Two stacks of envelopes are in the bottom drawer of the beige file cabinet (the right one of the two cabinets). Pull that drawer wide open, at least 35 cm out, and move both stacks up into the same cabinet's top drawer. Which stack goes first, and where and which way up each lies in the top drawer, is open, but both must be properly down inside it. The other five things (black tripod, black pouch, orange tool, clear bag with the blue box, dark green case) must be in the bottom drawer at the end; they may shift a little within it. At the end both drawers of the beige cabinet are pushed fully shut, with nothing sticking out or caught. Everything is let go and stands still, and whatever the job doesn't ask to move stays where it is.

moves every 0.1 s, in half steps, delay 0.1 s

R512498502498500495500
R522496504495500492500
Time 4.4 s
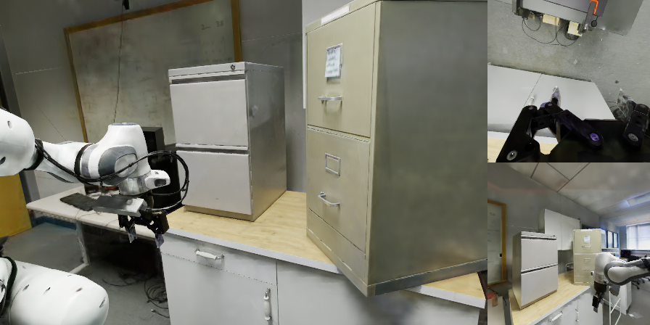C514 R424605444500599511405497532082e388520323

R556490510486500480500
R587484518480502469500
R630474530468504454500
R659470539461504445500
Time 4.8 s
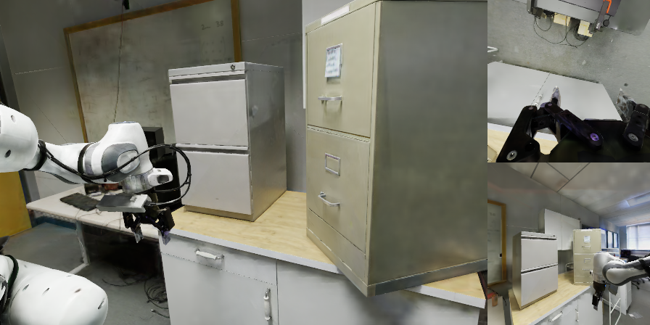C514 R432604444510599506405508531082e387517328

R678468548456504441488
R686468558454504442488
R688470563455504442480
R690470568457504443489
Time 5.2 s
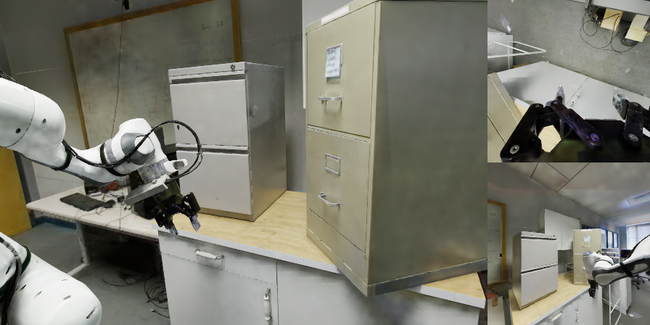C514 R457600448541590487413543525070e389510347

R691472572464504442480
R690472574469504441489
R689474576476502440488
R689474578478500438500
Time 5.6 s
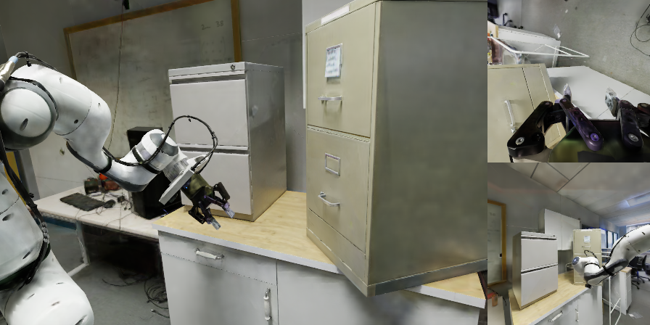C514 R485596455567569472431571514051e401507369

R688474580484500436500
R685476581489498434500
R683476582493496433500
R682478580496494432500
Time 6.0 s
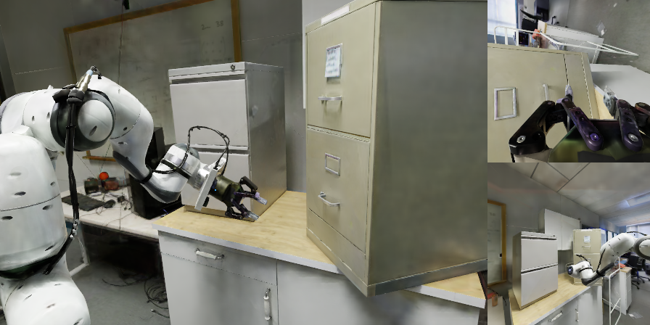C514 R513592465586540469459591503047e417510385

R662480570498494437500
R641482562500492442500
R601486549501494458500
R569484539502496467500
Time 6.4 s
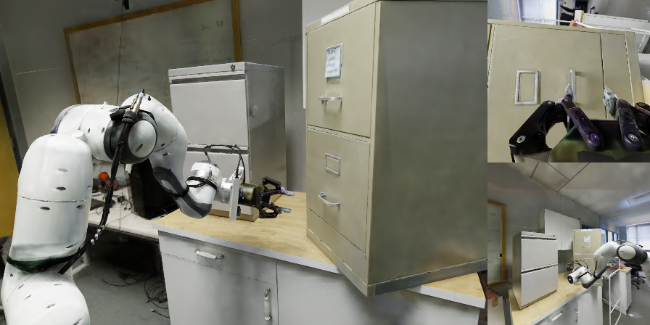C514 R537590473596511473488599499047e431518397

R536482529503498480500
R516480521503498486500
R507480515504500491500
R503482510503500493500
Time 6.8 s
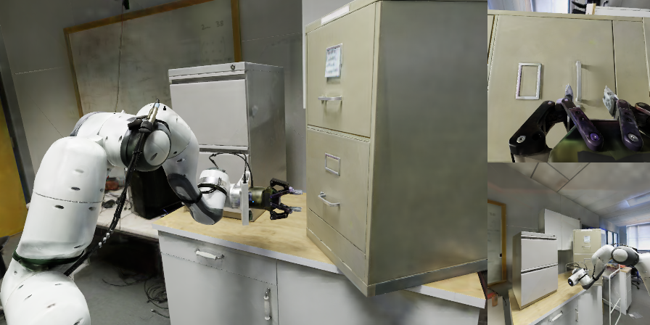C514 R543590476597503474497600499047e436522402

R504484506503500493500
R505488504502500494500
R505490504
R503494503
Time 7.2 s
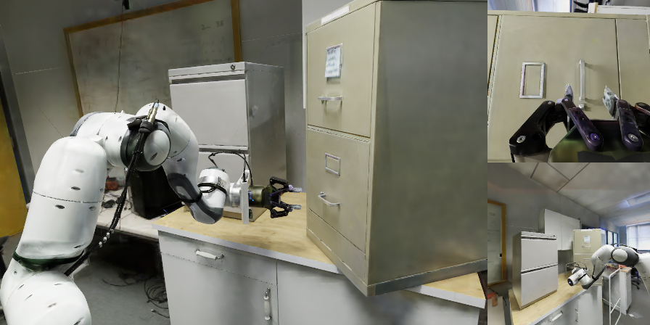C514 R543589477597501474499600499047e435522402

R501498503
hold
hold
hold
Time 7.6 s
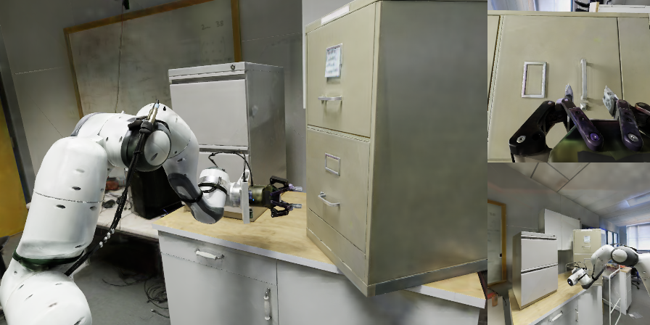C514 R543588477597500474500600500047e436522403

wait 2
R510500497
R520500493
R545506478500502500500
R566512467
R584514470
R597516475501500503500
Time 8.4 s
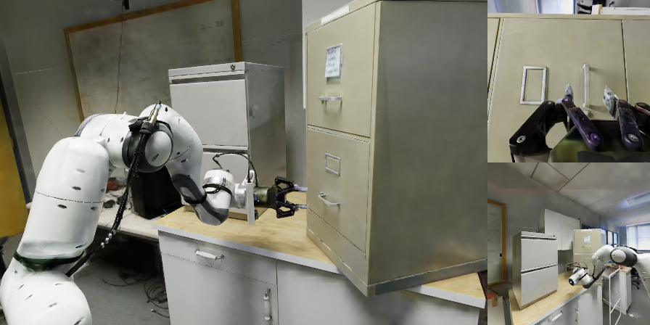C514 R549588474596498472502600499047e437523403

R582512486
R565512497
R538510506502498505500
R521510508502498507500
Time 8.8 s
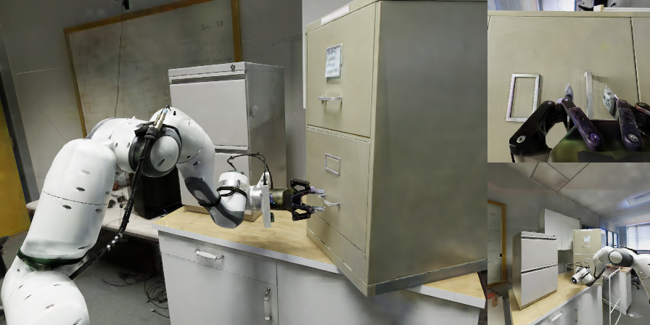C514 R560588470596497471503600499047e441526403

R512508509502496507460
R509508505500496506460
R507506503500498506460
R506506502500498506464
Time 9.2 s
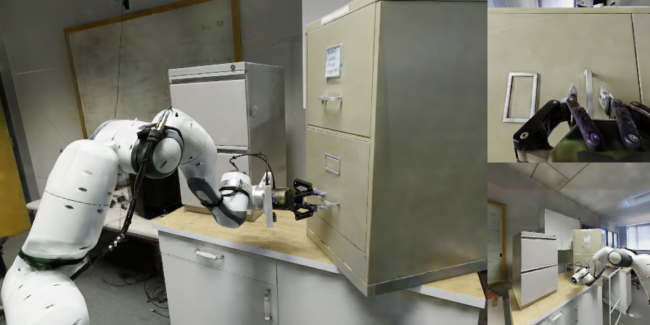C514 R561589471596498471502600500031e442526404

R506506500500498506472
R504504500499498504481
R501502498499500504489
R501502498499500504489
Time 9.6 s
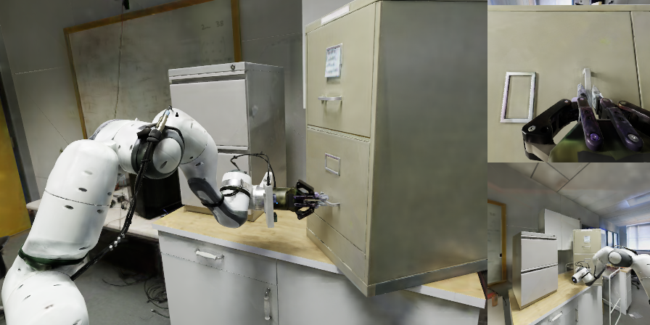C514 R562589471596499472501600501010e442526403

R501502498499500504489
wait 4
R493502497
R483502494
R454502487
R426502481
R380502467
R337502457
R294502445
R264502439
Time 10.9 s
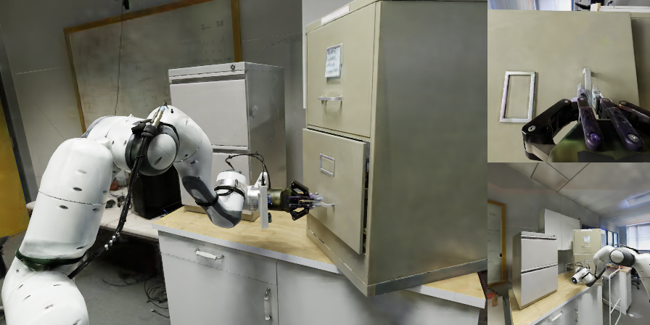C514 R555589470596500473500600500010e439523401

R249502435
R245502433
R249500435
R254500437
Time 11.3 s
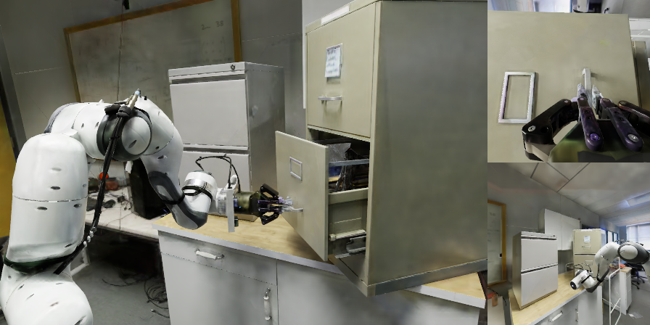C514 R529589463596501470499600500010e426515395

R261500437
R266500439501494498490
R272500441501494496490
R275500440501494496490
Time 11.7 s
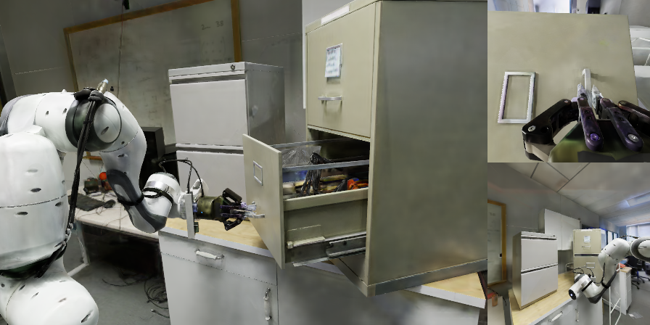C514 R500589456595501470499600499010e414510388

R284500444501494496490
R294500445501494496490
R319500453501494496490
R345500458501494496490
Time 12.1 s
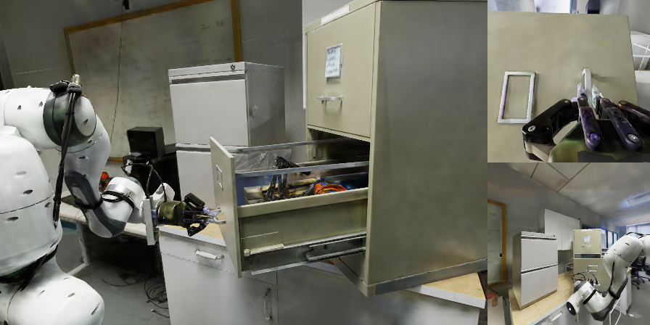C514 R473589449595501470499600499010e404508381

R384500469501494496490
R415500476
R444500483
R462500488
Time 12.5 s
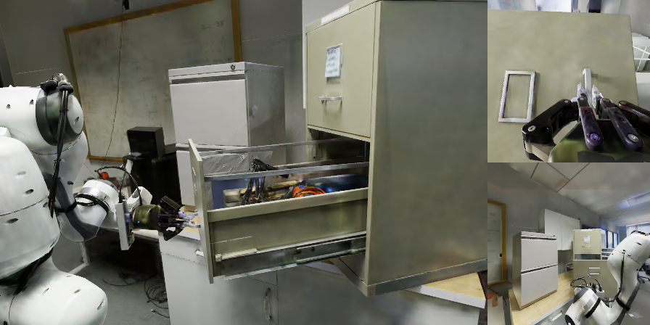C514 R459589445596500471499600498010e400508379

R470500489
R470500489
R470500489
R470500489
R470500489
R470500489
R470500489503498499533
R470500489503498499533
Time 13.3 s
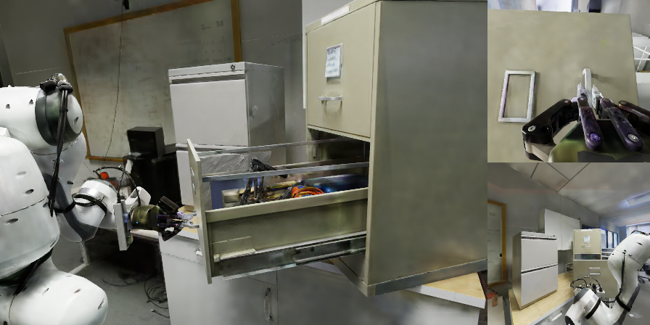C514 R458589445596500471499600498010e399508378

R470500489503498499533
R478498485503500499524
R491496484503502497516
R500492483503504497508
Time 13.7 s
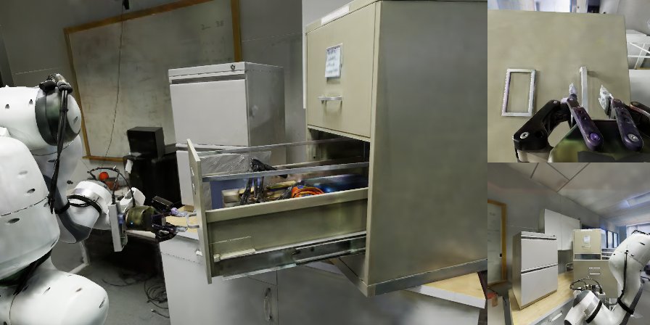C514 R454590446597501474498600499039e399508378

R504490484
R504492489
R505494493
R503496497
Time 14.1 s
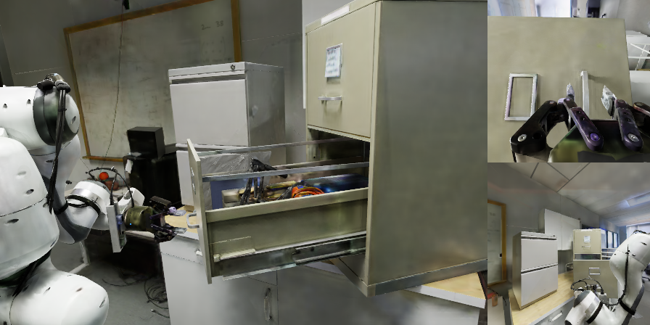C514 R454589444596500473500600500043e398508377

hold
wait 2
R489504502
R475504503498498499500
R444502507
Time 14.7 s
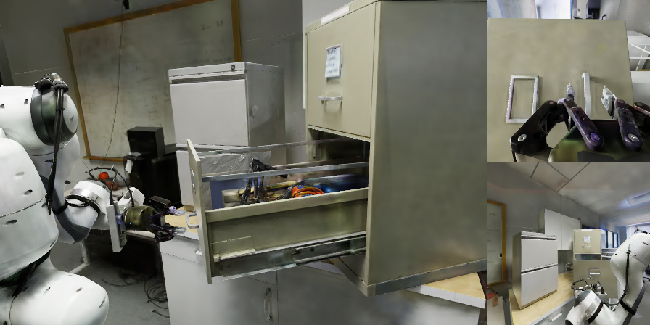C514 R454589444596500472500600500043e398507376

R417500509500498500500
R408484517510506508500
R414470525518514515500
R437438536536528529507
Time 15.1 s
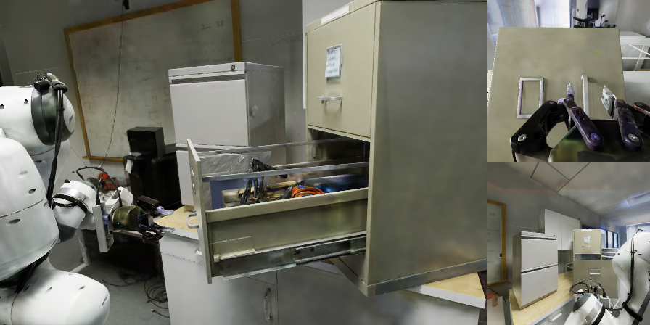C514 R445588443596502472499600502043e397507376

R456412543549538540507
R480384548564542550514
R498366551570544557509
R516354553575538563516
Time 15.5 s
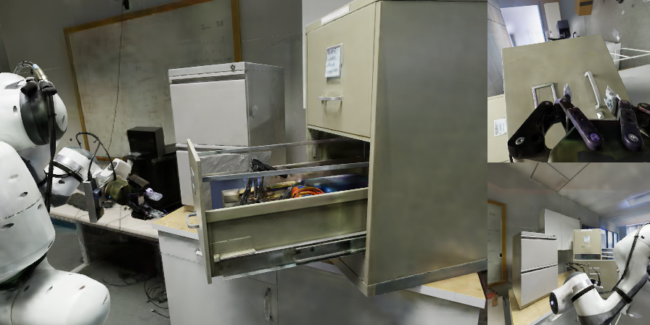C514 R437576447587527459484594529055e396507371

R529352558578530564509
R543350561583522563517
R553348563584518562509
R568354562582512559513
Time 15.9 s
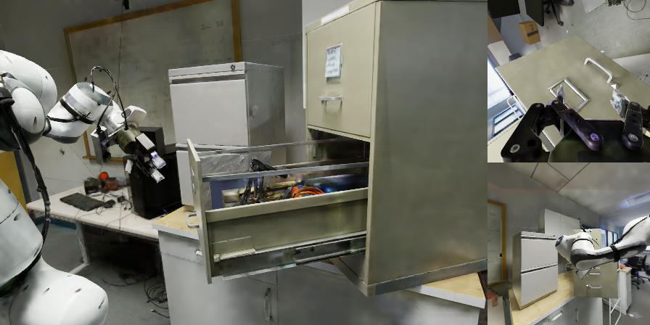C514 R441553454564568465467565568073e395507360

R582358565581510556500
R596390564571508550500
R604418563560508546500
R616468561545508540500
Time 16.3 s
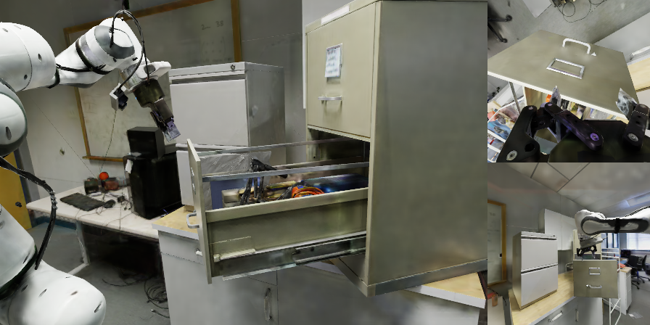C514 R452532460538592497461519590082e396507354

R624506562533510538500
R640550566524510539500
R652578568519512539500
R644588561513510533500
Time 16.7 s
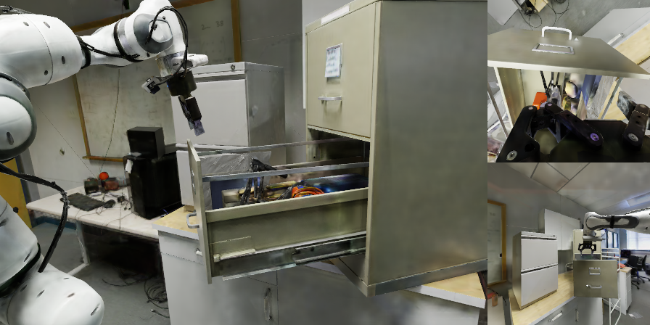C514 R468532466518597514466492594082e402507357

R631586554509510527500
R597564543506506517500
R569544537505502510500
R543522527
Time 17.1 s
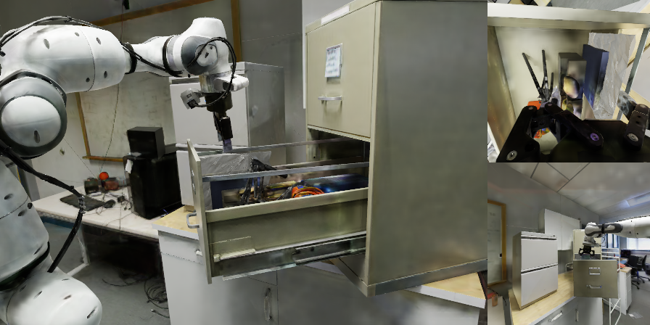C514 R485544471505598519475482595082e409506365

R528510521
R521504517
R520504514
R518506513
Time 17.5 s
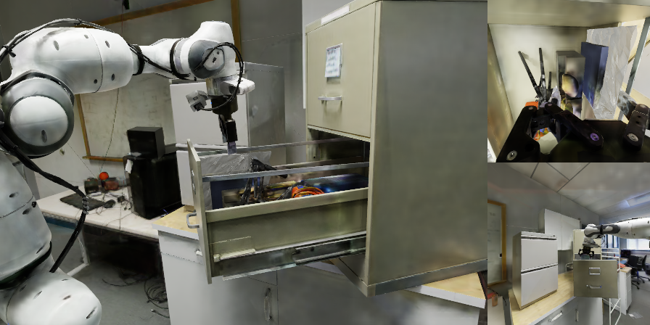C514 R487545472503598520476481595082e411506367

R518508513
R519510512
R514508509
R508504507
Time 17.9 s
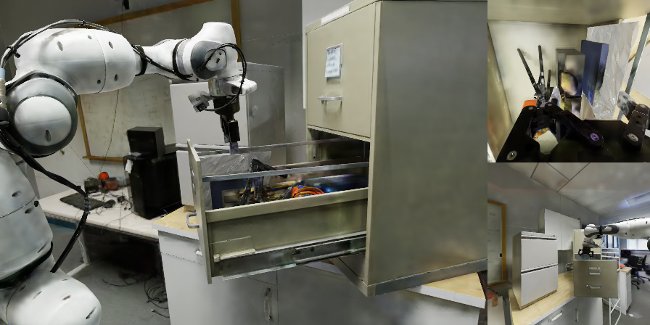C514 R489546473503598520474481595082e412507368

hold
R497496501
R496496499
R495498496
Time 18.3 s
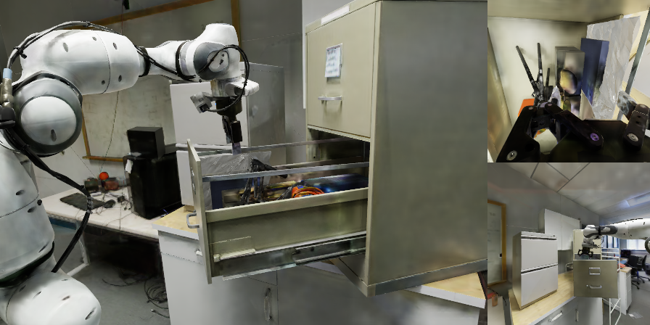C514 R490546474503598520474481595082e413507370

R495500496
R496502494
R498502495
R498502495
R495502496
R495502496
R495502496
R495502496
R495502496
R497502497
R497500497
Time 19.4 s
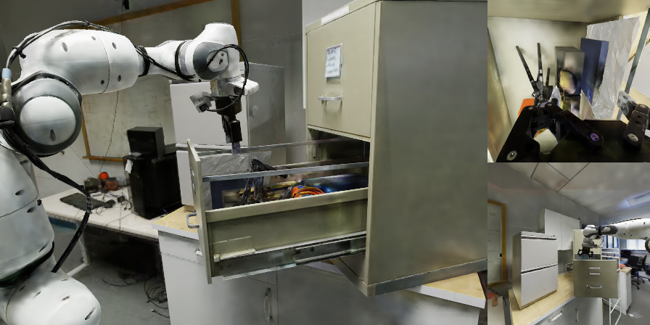C514 R490546474503598520474481595082e413507370

hold
hold
hold
hold
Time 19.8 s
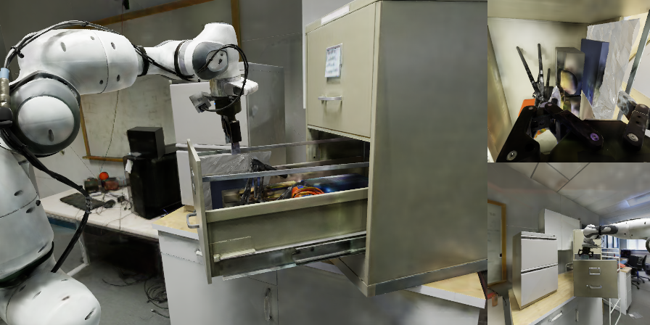C514 R489546474503598520474481595082e412507369

hold
R502512501
R502522501
R501552503
R503578508502502501500
R505614510
R504638512503504499500
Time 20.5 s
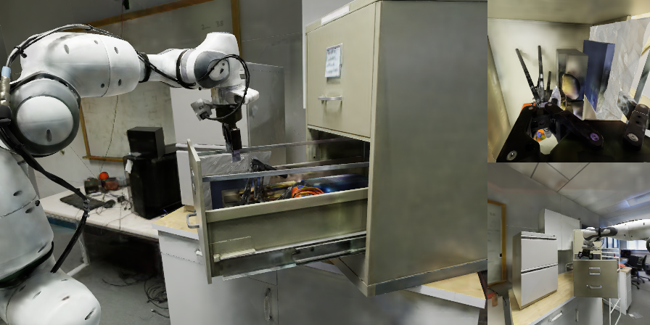C514 R489554474502598519474482595082e412507369

R503638510
R500628506
R499596504
R499570504
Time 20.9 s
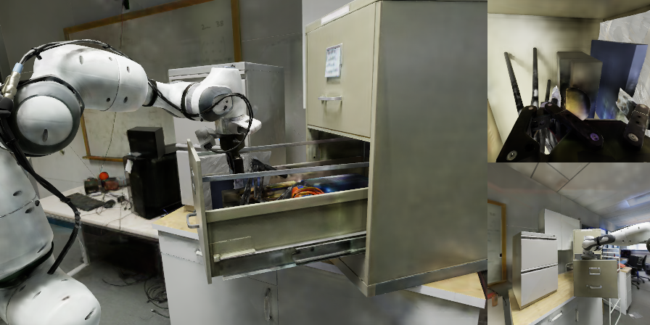C514 R490574475502598518476483595082e412507369

R499546504
R500530506
R500522506
R502520507
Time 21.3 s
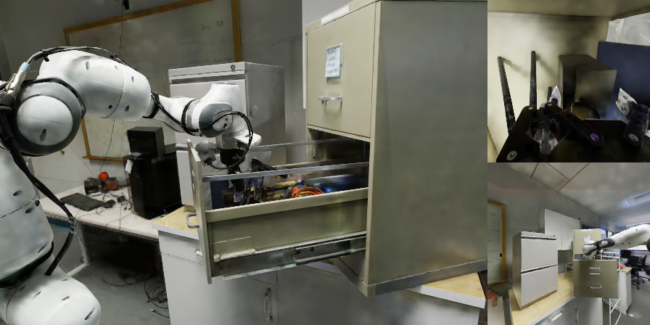C514 R490583475502598518476483596082e412507369

R504516500
R505514493503498497500
R508510486501498496500
R510506480
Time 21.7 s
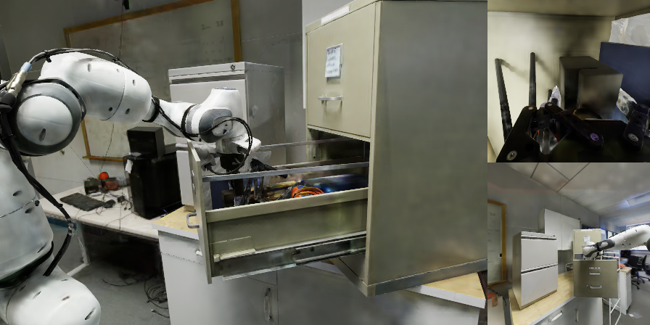C514 R489586474503598519477482596082e412507369

R509504482
R510504485
R510504491499498497460
R511502493499498497460
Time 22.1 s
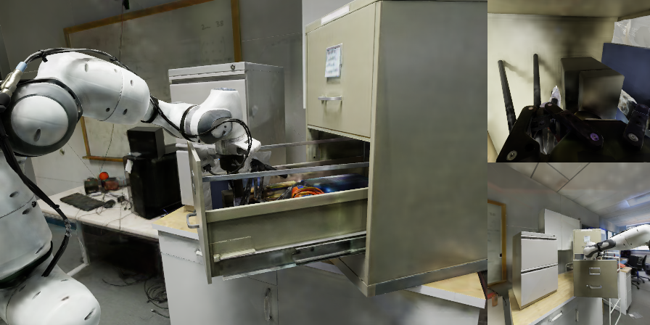C514 R489586473503598519477482596081e411507368

R511502493499498497460
R511504493499498497460
R510506495499498497460
R510506495499498497460
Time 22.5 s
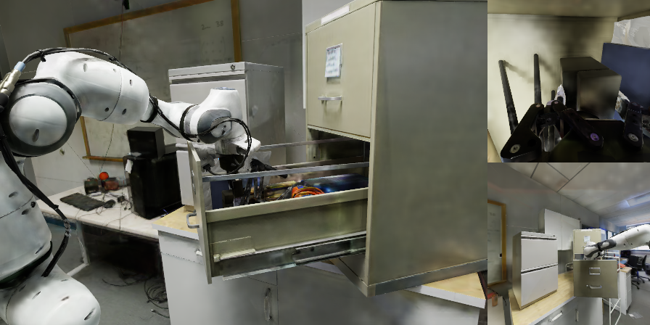C514 R489586473503598519477482596070e411506367

R510506495499498497460
R510506495
R510506495
R510506495
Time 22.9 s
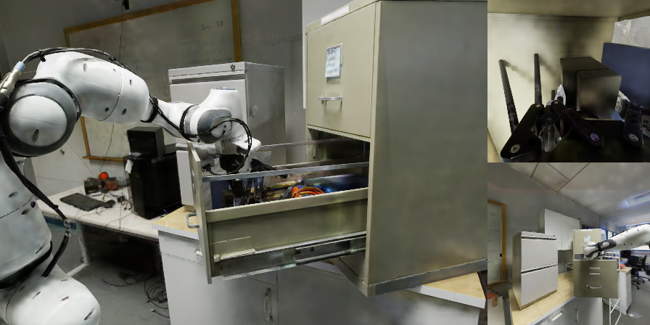C514 R489586473503598519477482596069e411506367

R510506497
R510506497
R507506498
R507506498
R507506498
R507506498
R507506498
R507506498
R507506498
R506498502496500499490
R504490506
R499462513489500496490
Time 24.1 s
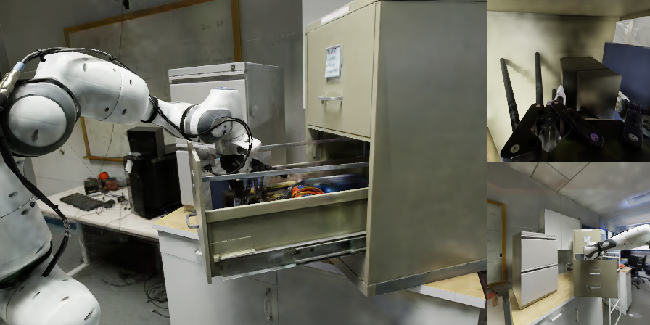C514 R490586472503598519476483595069e411506367

R494436521482502495490
R491392529474504495490
R490352539471508491490
R493328540479508492490
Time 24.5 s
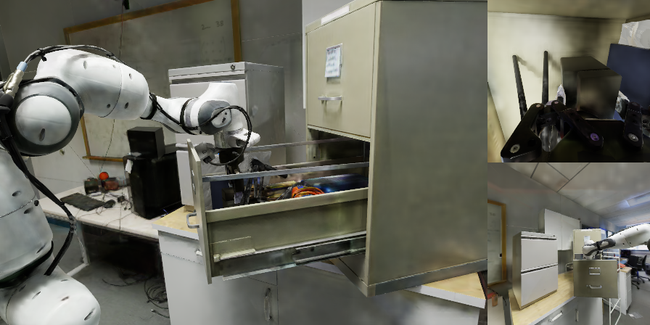C514 R490581470505599509474493596069e412507369

R494318538489508494490
R491316535501504492490
R486314531508500486490
R476312529512496481490
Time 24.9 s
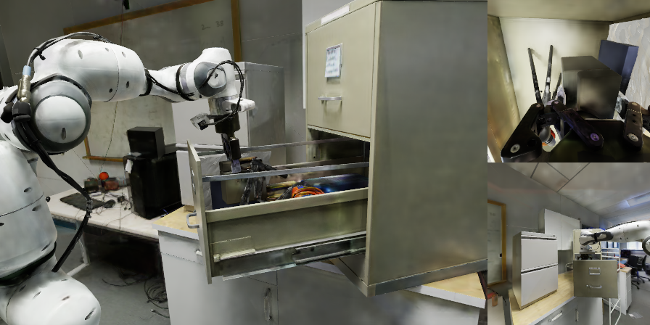C514 R490558473510599504474499596069e413507373

R467310526513494477490
R456316526511490476490
R447324527509488476490
R438352541509484478490
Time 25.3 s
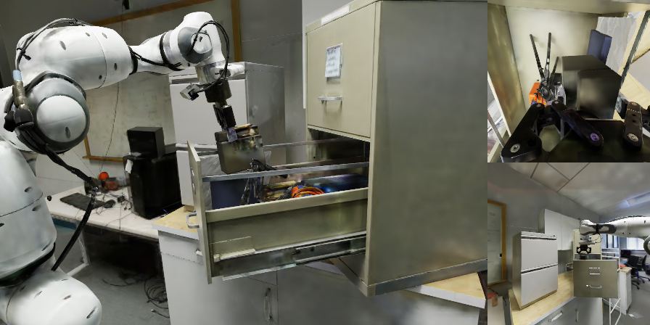C514 R487534475521597510470497595069e412507373

R432376555508480479490
R421408584506476483490
R413428604506472485490
R404458628504468489490
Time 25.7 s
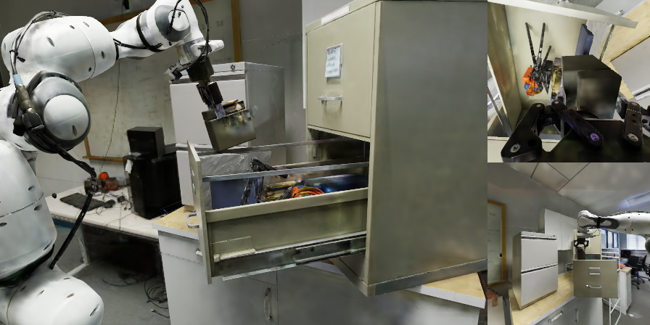C514 R478519482529594516460497591069e411507375

R401480642504466491490
R402504647502468494490
R405520648501468496490
R409536645501470498490
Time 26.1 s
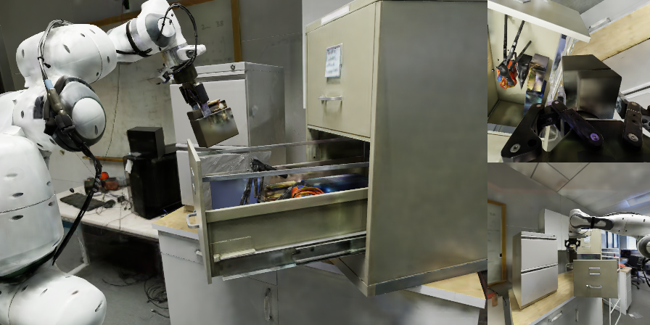C514 R464521500530593520445500584068e412509383

R410544641500472500490
R410552637501474503490
R408556634501474503490
R408560630503476503490
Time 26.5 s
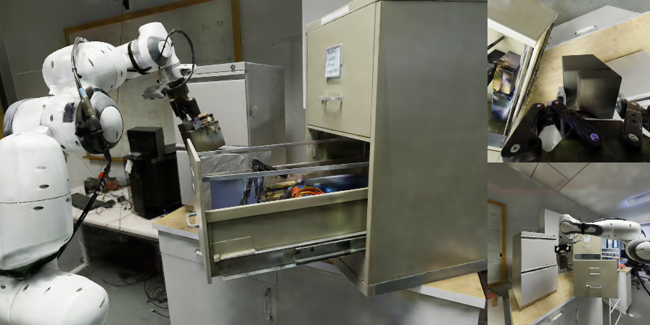C514 R451533519526594520434502575068e413513395

R407562627503476503490
R404564624504478506490
R405566622504478506490
R403568621506480507490
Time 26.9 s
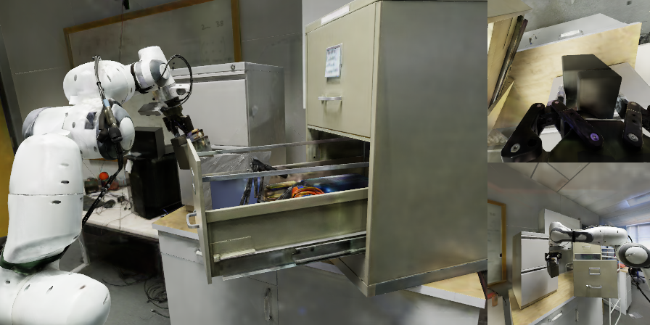C514 R439548535521595521426502567068e414518406

R403572620509480505490
R402574617509480505490
R401576614508482507490
R401580610510482508490
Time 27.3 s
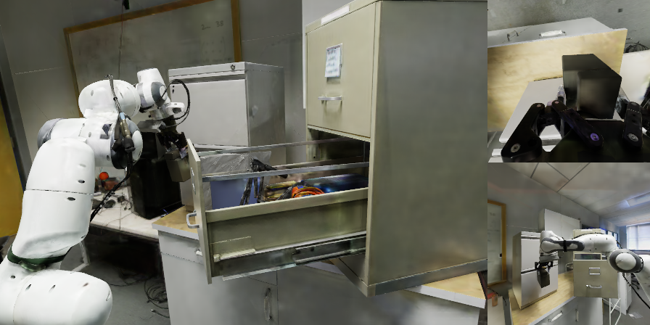C514 R427565550516596523419500559068e413526416

R401582608510484508490
R405588603510484508490
R407592598509486510490
R415598588509488510490
